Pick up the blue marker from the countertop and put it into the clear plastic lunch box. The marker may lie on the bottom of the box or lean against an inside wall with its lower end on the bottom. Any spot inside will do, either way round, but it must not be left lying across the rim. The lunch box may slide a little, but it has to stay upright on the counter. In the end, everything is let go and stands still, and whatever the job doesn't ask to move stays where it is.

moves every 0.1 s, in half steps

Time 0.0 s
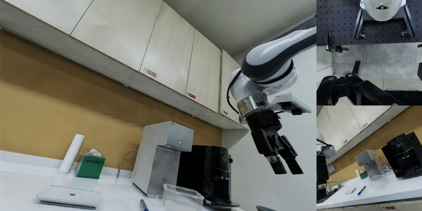C479 R583497337525595480413513453088e631417253

R475508516505502504500
R449514533510502507500
R451514529509502506500
R438518531510504507500
R429518538512506509500
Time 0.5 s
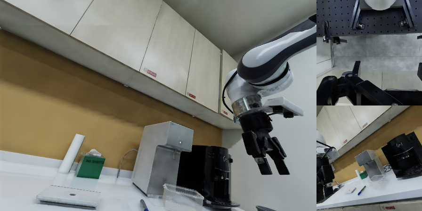C479 R577499342522596486412513454088e630416255

R415520546513506510500
R410520550514506512500
R407520552514508512500
R405520553514508512500
R430512537509506508500
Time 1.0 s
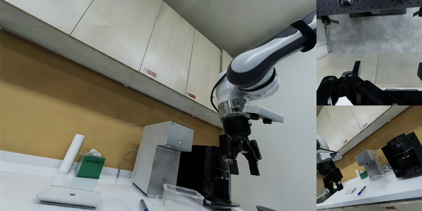C479 R562504351515599496411512457088e625411261

R427512536509506508500
R423514540510506510500
R411516548513506510500
R431512534509506508500
R429514535509506508500
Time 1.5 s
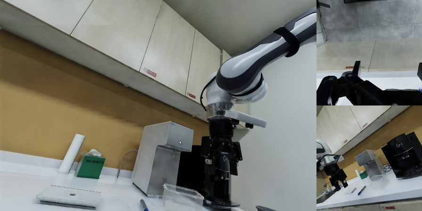C479 R551507358511599503409511459088e619408268

R424516542510506510500
R414518549514506512500
R434514539509506508500
R434516542509506508500
R431516548512506509500
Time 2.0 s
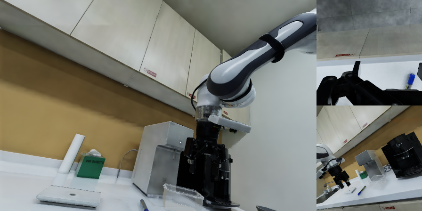C479 R538510364504599510408507462088e614406275

R421518558514506509500
R442514546511506504500
R440518550511506504500
R433520554515506506500
R424524562516506508500
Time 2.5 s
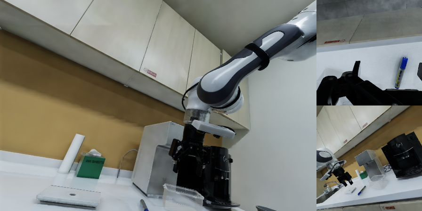C479 R526513371499598518407505464088e607404283

R443520547512504506500
R440524547512504506500
R435526553513504508500
R424530559516506508500
R442524546512504506500
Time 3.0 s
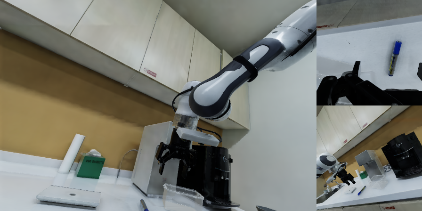C479 R515518379495596527406504466088e600404293

R437530547510504507500
R437530547512504509500
R437530547512506509500
R444530542510504507500
R458522534508504507500
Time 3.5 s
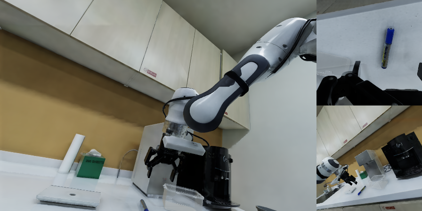C479 R506523385491594533405503468088e595406303

R464520529506504505500
R469516525506502505500
R471514524506502505500
R474512522505502506500
R477512522504502505500
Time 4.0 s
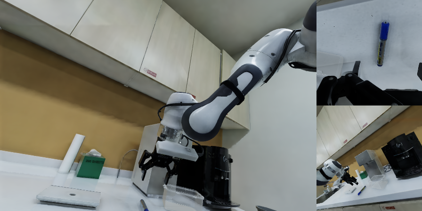C479 R501527387490593536405501469088e592407309

R478510521504502505500
R480510520505502504500
R481510522505502504500
R486508518
R489504516
